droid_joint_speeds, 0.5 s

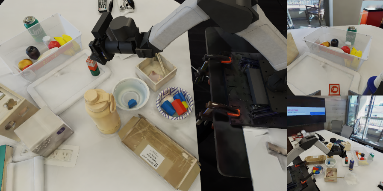R joints -9 147 92 36 5 2, 638 -118 158, 92 -23 -32, -25 -97 0, 53. Camera 424 341 723, 3 -45 -89, -100 -7 0

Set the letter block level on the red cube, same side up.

[0.00, -0.22, -0.31, 0.09, 0.01, -0.01, 0.29]
